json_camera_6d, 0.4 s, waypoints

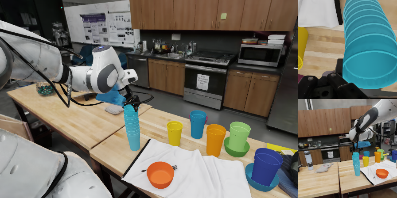R -92 47 853, 23 68 69, -86 -18 47, 73. Camera 660, -5 -90 -43
{"arm": {"position": [-0.092, 0.047, 0.853], "rotation": [-0.449, 0.706, -0.548, -0.862, -0.181, 0.473], "gripper": 0.073}}

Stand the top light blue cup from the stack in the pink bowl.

{"arm": {"position": [-0.092, -0.062, 0.799], "rotation": [-0.439, 0.710, -0.550, -0.865, -0.169, 0.472], "gripper": 0.033}}
